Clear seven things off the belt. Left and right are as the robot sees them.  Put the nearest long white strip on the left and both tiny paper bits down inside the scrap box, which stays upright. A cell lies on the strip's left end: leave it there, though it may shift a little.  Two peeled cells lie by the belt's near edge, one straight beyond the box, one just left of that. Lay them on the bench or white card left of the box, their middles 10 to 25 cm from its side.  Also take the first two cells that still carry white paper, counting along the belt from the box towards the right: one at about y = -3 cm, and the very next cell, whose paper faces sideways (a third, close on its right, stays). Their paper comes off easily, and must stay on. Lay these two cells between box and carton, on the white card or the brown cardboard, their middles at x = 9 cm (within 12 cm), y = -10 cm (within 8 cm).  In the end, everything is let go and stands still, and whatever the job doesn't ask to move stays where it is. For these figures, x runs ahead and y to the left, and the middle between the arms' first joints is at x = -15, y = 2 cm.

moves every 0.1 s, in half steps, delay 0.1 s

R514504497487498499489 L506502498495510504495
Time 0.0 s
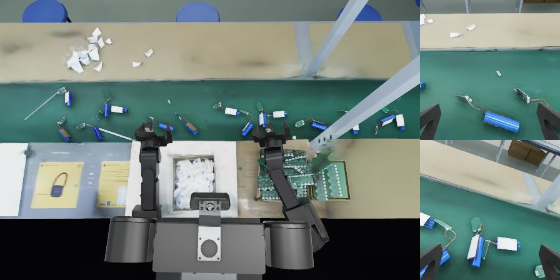C573 R562756349504534594595470507099e601757242 L443760349500538593600499500099e431771233

R526506494476496499489 L509502494491520506495
R555496497461498499481 L510500494489538515491
R575490498445500503488 L512500493486552525495
R579488505444512505481 L514502498489562530492
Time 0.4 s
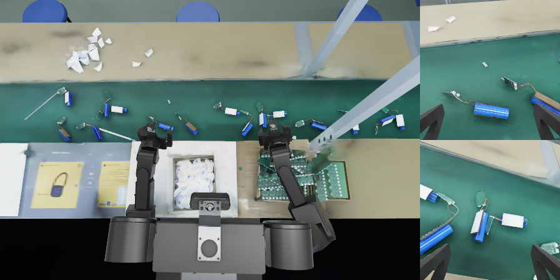C573 R567762346500561580596478517078e606753245 L448763347517546587598502480091e422768235

R580500511439524505488 L520500507492568529495
R564530513439538505481 L520508511493568531491
R564544515443548497488 L519514514495568530494
R561574501452548511482e537436565 L523518521495568526492
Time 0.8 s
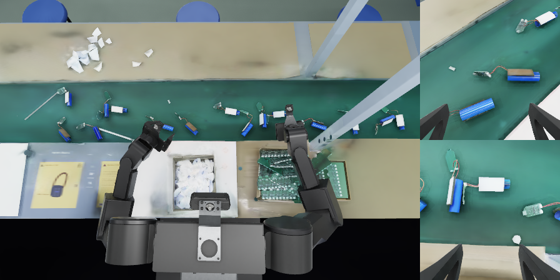C573 R580764346507589545599490504053e612745257 L455764345548557567574515434080e400757246

R592586489459546510489 L524520527494568524495
R598580480475544512494 L526522533489566522492
R569562483488532513500 L526522537487566522495
R532536483495516509500e523478488 L526524539490564528492
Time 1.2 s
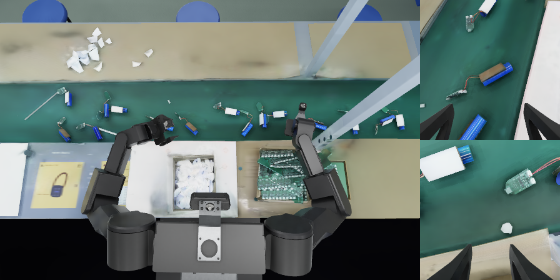C573 R593777346507597522597499477038e616738264 L463768347566568533527520406070e392745269

R515520490496506501500e527464504 L528524538489562532494
R519504493496496491500 L539524534492560538491
R513490506 L552522528495558541495
R506494504 L548520522502552549492e576428614
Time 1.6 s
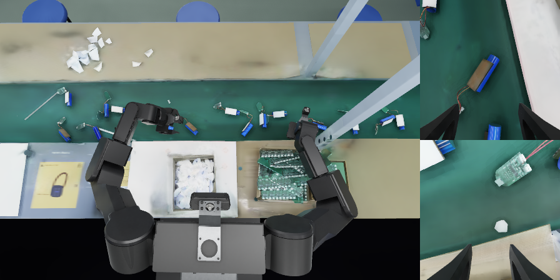C573 R595781344504598519596501472038e619735263 L468773351553585500477514404060e400732295

R505498502e520466513 L544520519506548552495e572412603
R505496502e524458516 L529516512515546559491
R515492500500498494500 L532512509518538555494
R503496501 L533512497513528538500
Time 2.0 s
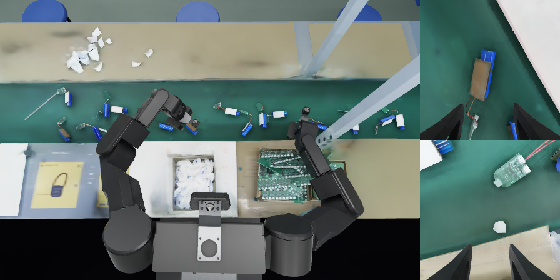C573 R596781344505598519596500473038e621731264 L473778354516598494445505417049e413718313

R494502500 L523508499509518527500e541446537
R493504499e511476511 L507498506506508515500e517454526
R493504499e511476511 L494486513506506510500
R506496498 L505490507
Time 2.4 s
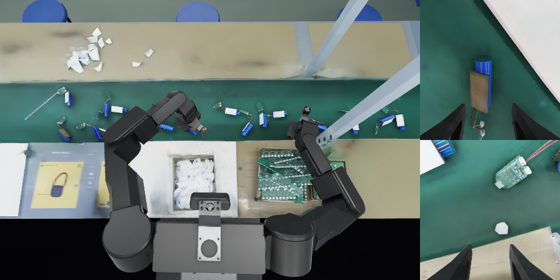C573 R595781344504598519596502473038e622730265 L476780353499600498436498423047e420712319

R509494501 L505492502
R503496503 L505492502
R501496502 L505492502
L504494505
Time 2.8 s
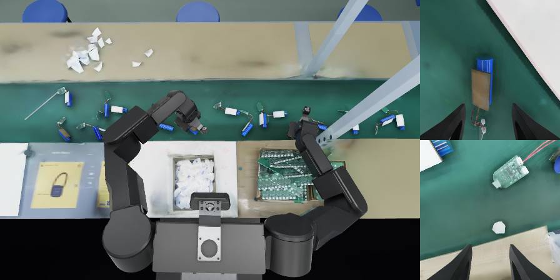C573 R596780344505598519596500473038e623729265 L477780354499600498436498423047e420711319

R497502499 L503494503
R497504497 L503496503
L503496501
L503498501
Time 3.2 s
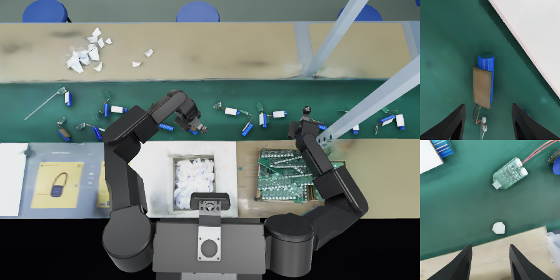C573 R596780344505598519596501473038e623728265 L477779354499600499436498423047e420711319

hold
hold
hold
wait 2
R512512502491494489462
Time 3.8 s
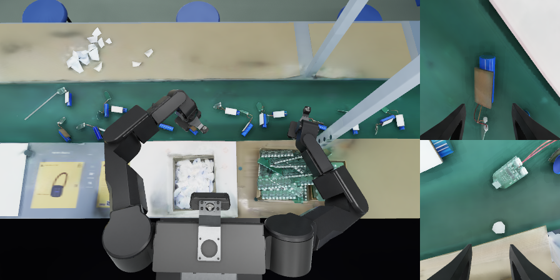C573 R596780344505598519596501473038e623728266 L477779354499600499436499423047e421711319

R523524504482488477462
R530544511485492478476
R528564510490498487500e489494530
R513562501493500494500e491498521
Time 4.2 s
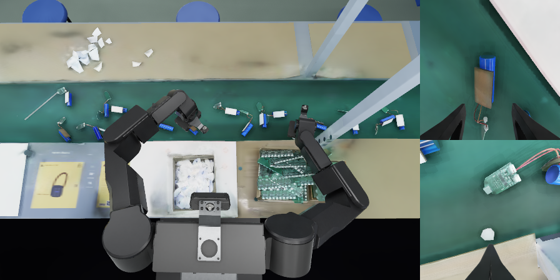C573 R600784345515598513597488479000e622726270 L477779354499600499436499423047e421711319

R501544497493500499500
R499524503
R493520505
R490518502
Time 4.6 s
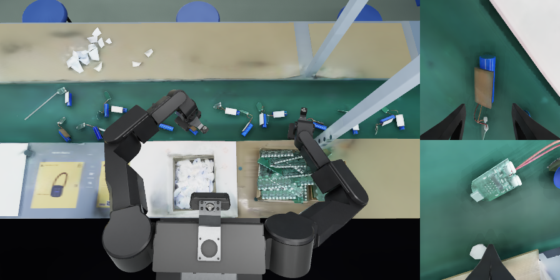C573 R602791345518598511597485480000e622725272 L477779354499600499436499423047e421711319

R492518501
R491516499e498494512
R491518499e498492512
R497512499
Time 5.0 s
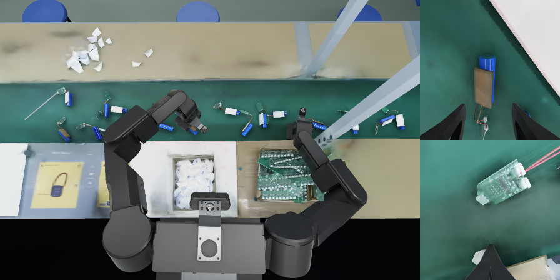C573 R600792346516598512597487479000e621725273 L477779354499600499436499423047e421711319

R501512493
R499512498
R497512503
R489512511
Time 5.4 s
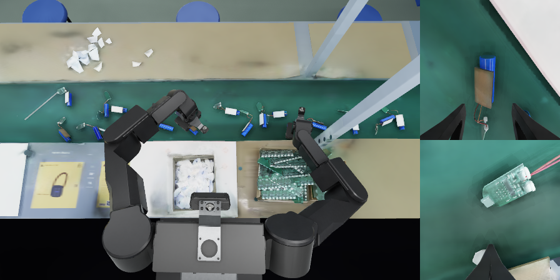C573 R600792347516598512597486480000e621724274 L477779354499600499436499423047e421711319

R477512518499500503500
R455512522
R440512522501498504500
R438512516e473508535
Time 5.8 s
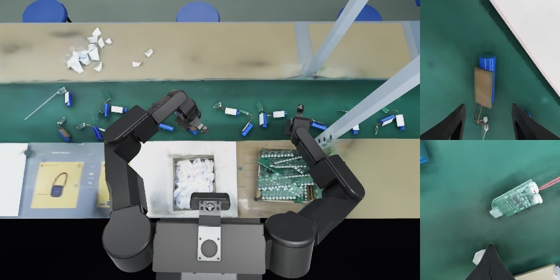C573 R597792350516598512597487479000e619725277 L477779354499600499436499423047e421711319

R445512509e478504531
R463498500
R473486498
R480466489506494509538
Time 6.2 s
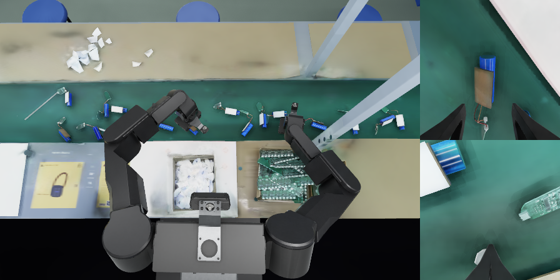C573 R592792352515598511597487479000e617724280 L477779354499600499436499423047e421711319

R490446487512494514538
R503450480513496516530
R508474473510496513510e536480455
R495498478504496509500e518492475
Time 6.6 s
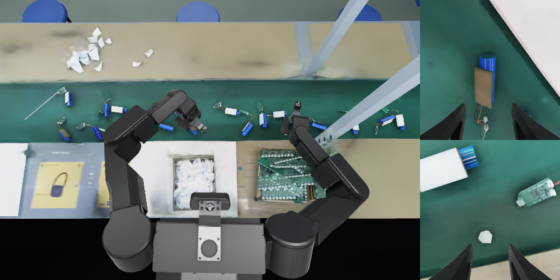C573 R591783350506598519598497481037e622721276 L477779354499600499436499423047e421711319

R496500489
R495506493
R495506493
R495506493
R495506493
R496506495
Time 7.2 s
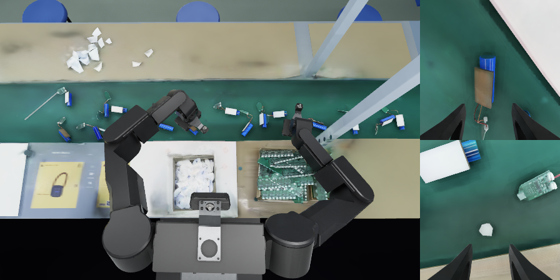C573 R590783348504598520598500482037e624720274 L477779354499600499436499423047e421711319

R497504499
hold
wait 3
R495512504 L501508502
R488526507 L501516502
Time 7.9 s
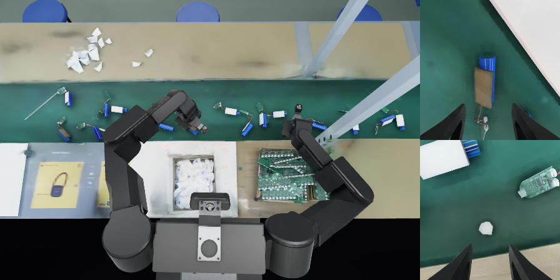C573 R590783348504598520598500482037e623721273 L477779355499600499436499424047e421711319

R486538508 L506524498
R494546507 L505534496e507492506
R506538504 L502544488495498498500e507484508
R507532501 L481542497499502507500
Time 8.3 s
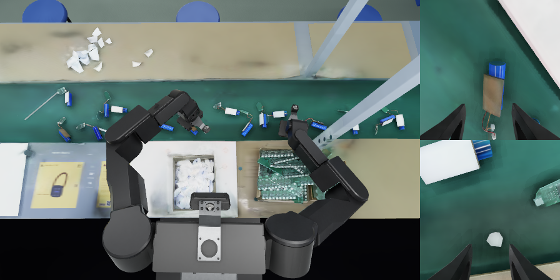C573 R588789349503598521599501483037e621724275 L479783355502600499435501424047e422711320

R501524502 L487524505
R496520501 L491524504
R497516499 L493528499e510482509
R499514498 L494532496e513480510
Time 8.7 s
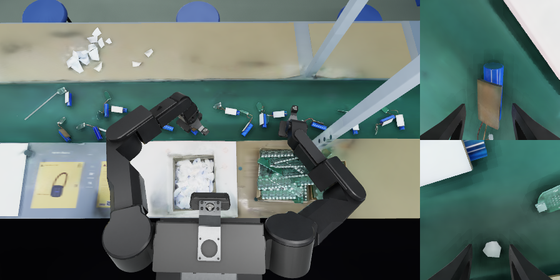C573 R589792350503598521598500482037e620725275 L478788355501600500435501424047e423710320

R499514498 L487526499
R497514499 L488522507
R497512499 L492520501
R497512499 L493520499e510492504
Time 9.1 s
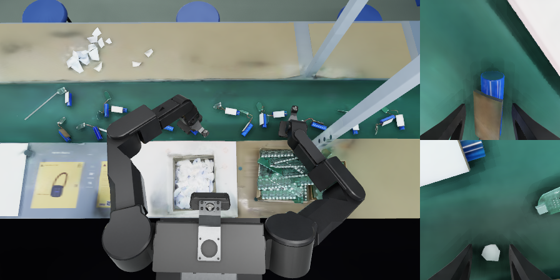C573 R589793350503598521598500482037e620725275 L478792355500600500434500425047e425708322

R497512499 L494518496e509488507
R497512499 L490508497
R497512499498502501495 L491508499498498501495
R497512499498502501495 L493508499498498501495
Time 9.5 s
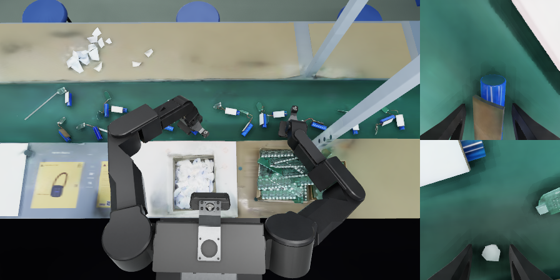C573 R589793350503598521598500482037e620725275 L478793355500600500434500425047e426707322

R497512497498500501495 L491506499498498501495
R495512498498500501495 L494506500498498501495
R495512498498500501495 L492506501499498503495
R492512497498500501495 L492506501499498503495
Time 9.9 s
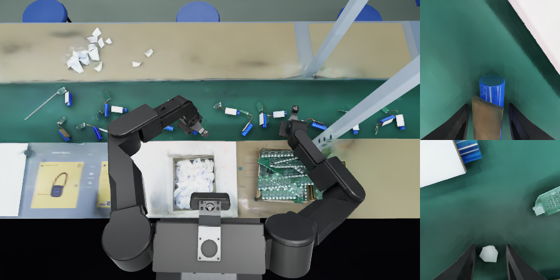C573 R590793351504598521598500481030e620725275 L478793355501600499434500425040e427706322

R492512497498498501495 L495506498499498503495
R490512497498498501495 L493506499499498503495
R490512496496498501495 L495506498498498501495
R490512496496498501495 L496504500500500500495
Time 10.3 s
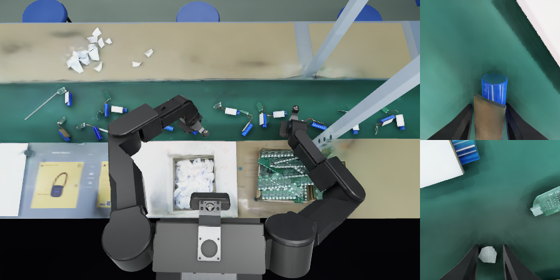C573 R590793351504598521598500481024e620725275 L478793355500600500435500424033e427706323

R488512496496498501495 L495504498500500500495
R488512496498498501495 L495504498501500502495
R488512496499498503495 L497504497500500500495
R488512496497498503495 L499504496498500501495
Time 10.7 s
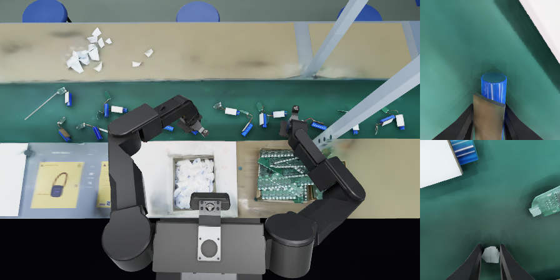C573 R590793351504598522598500482018e620725275 L478793356500600500435500424028e427706323

R489512494496500501495 L498504494498500501495
R489512494496500501495 L497504497500500500508
R490512496496500501495 L497504497
R489504500496498501508 L497490497
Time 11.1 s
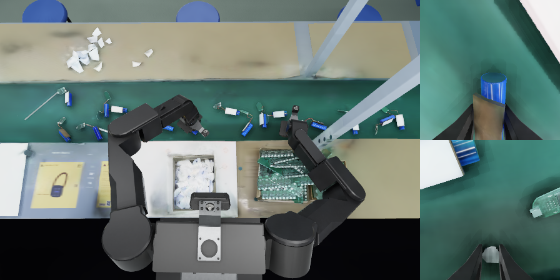C573 R590793351504597522598500482017e620725275 L478793356500600500435500424028e427706323

R490496506 L500478496
R488472503 L505450496
R488448498 L505428502
R492430497 L504422516504500494500e480442508
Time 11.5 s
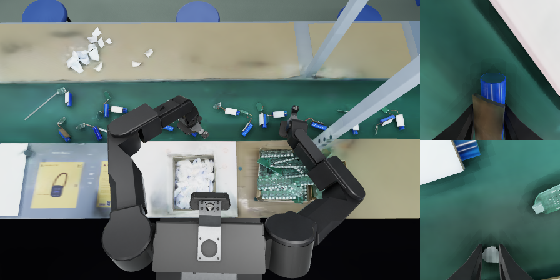C573 R589792349503598518598500482017e620725275 L477791352497600497435496424028e426705323

R504414499508500499500 L505424524506500493500e485436510
R514436503507500497500 L498454516506502500500
R510462509506500498500 L499480503
R508476514 L497490499
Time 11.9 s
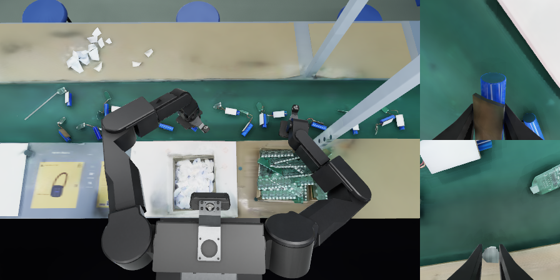C573 R587784347503598518598500483017e622722274 L478781355499600499435498424028e425697324

R508476514 L500490500
R510478513 L500492500
R510478513 L500492500
R508482510 L500492500
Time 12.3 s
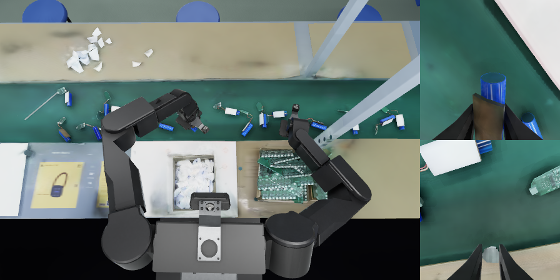C573 R587783348503598518598501482017e623721275 L477781355499600499435498424028e425697324

R508490503 L503492501
R507496501 L503494501
R503496503 L503496503
L501496504
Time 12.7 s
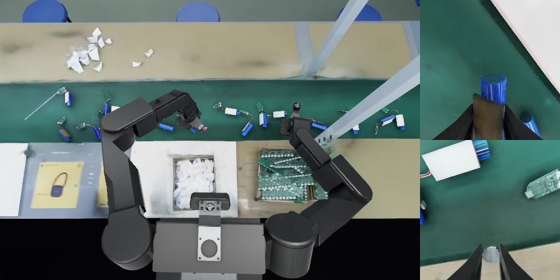C573 R588781348503598519598500482017e623720275 L477781355499600498435498424028e424697324

L501496504
L501496504
L501496504
L501496502
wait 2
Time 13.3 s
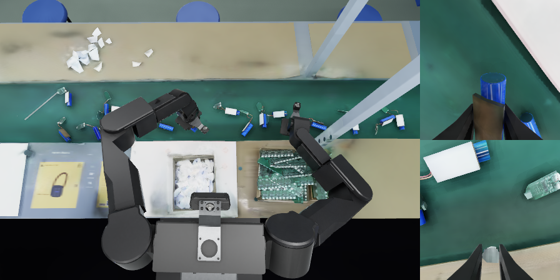C573 R588781349503598520598500482017e623720275 L478781355499600499435498424028e424697324

hold
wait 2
R480496493498496501500 L488498492
R460490486496492501500 L474496484499496498500
R410476474495484504500 L448492467499492496500
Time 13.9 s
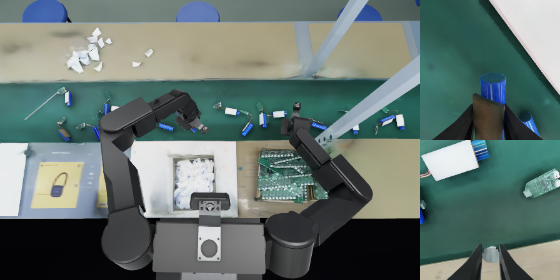C573 R587781348504598518598499482017e622720276 L477780354500600499435499424028e421697323

R374468465491478506500 L427490454499490496500
R335462459493470509500 L411494434499486496500
R325460456496468510500e453492575 L408498421499484496500e389490439
R330458448496468512500e449484581 L408506406499482498500
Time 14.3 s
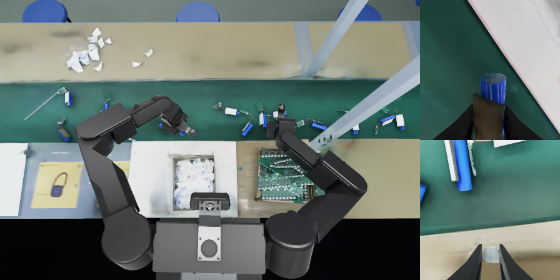C573 R568774341501599513600500492017e618720282 L462776347504600501444502417028e404695315

R340452446497466510500 L408514395496480501500
R338454440500466511500 L420518381494480502500
R336456435500464511500 L431520372493478503500
R340460429499464509500e401480592 L445516363492480501500
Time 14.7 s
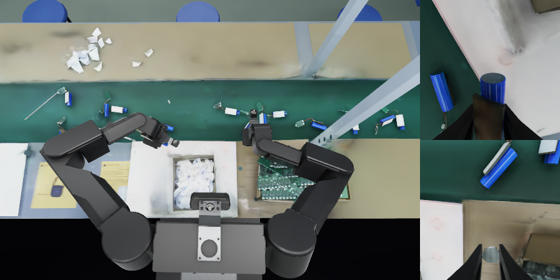C573 R540766331494599511599505509017e607717297 L445775332503600504461505408028e384692300

R347464430499464507500e384470596 L452514360492480501500
R349478421496462500500 L461512354490480502500
R352496415491464495500 L466512352490480502500e447508407
R356522411491462489500 L473524362489484500500e458512418
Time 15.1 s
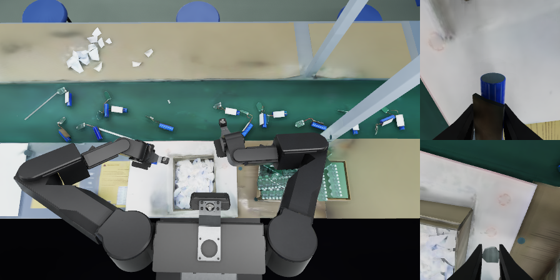C573 R512760318491599508596507528017e584713314 L434775310500600504479504402028e371691283

R369536417489466483500 L477534378491484499500
R409558440490478485500 L486540422496490500500
R438566465496488489500 L492548438493496499500
R477566479495498493500e463530489 L496548458492498501500
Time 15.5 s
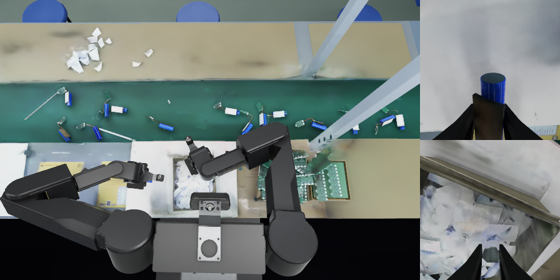C573 R489766305497600502588501547017e555713322 L430780293501600502490503401028e366692271

R487562477494498496500e477526490 L494544470493500503500
R488526486 L495530483
R492514486 L496522484494500502500
R493510481 L500518485
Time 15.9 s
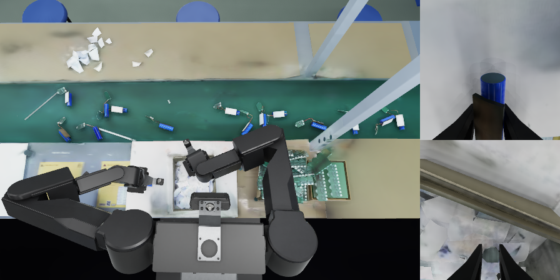C573 R488774305499600502588499547017e553716321 L429784290500600501491501400028e366694270

R491510482 L500518485
R493510481495498498517 L500518485494502502518
R493510481495498498517 L500518485494502502518
R494506485496498500512 L504514490496502500512
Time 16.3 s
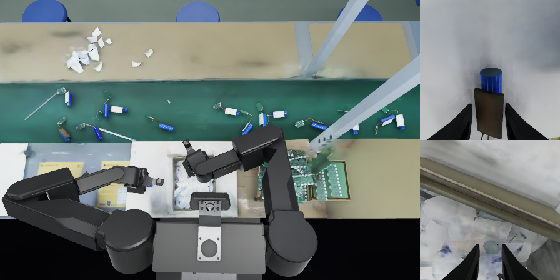C573 R488774304500600501588499547027e552716321 L428785289500600500491500400039e366694270

R497504493 L505506496
hold
hold
hold
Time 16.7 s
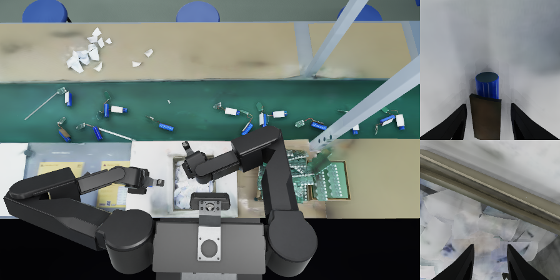C573 R487775303500600500588500548033e551717320 L429786288500600499491499400045e366695271

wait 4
R500486500 L500482500
R500472500 L500464500
R497450503 L501444508501496497500
R496430510505498502500 L502430521506494498500
R509430529502508506500e518434523 L503440566509472496500
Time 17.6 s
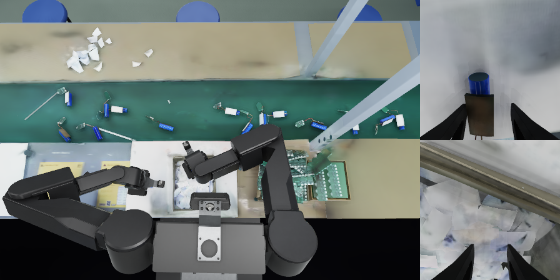C573 R488771302502600497589499546033e551714321 L430782286500600495491495401045e366694271

R528442543499518507500e551448514 L515456595507454491500
R557456578500538511500 L517474638511438489500
R585470597495552509500 L526484660511428489500
R597490601492558507505 L528488666513426488496
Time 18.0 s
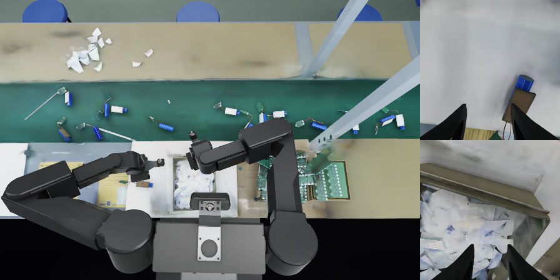C573 R494762309497600493595505532033e560707323 L433776302507600497527495404045e367693273

R595508596491558506505 L528488666513426488500e532546547
R595526587490558502505e592514467 L523490663514424488495e537554548
R596534589491556499500e578510469 L529502657514424486500
R597536597496552495500 L530512645513426488500
